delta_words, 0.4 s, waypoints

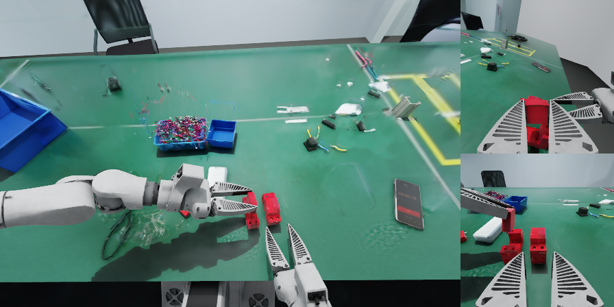R 112 570 90, -11 50 86, 99 0 12, 53. L 27 507 165, 92 38 5, 16 -27 -95, 45. Camera 630, -4 85 53, 100 5 0

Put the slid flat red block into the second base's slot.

R right 0 tipaway 0 open 1 L right 6 down 11 near 2 tipaway 1 tipright 6 close 10
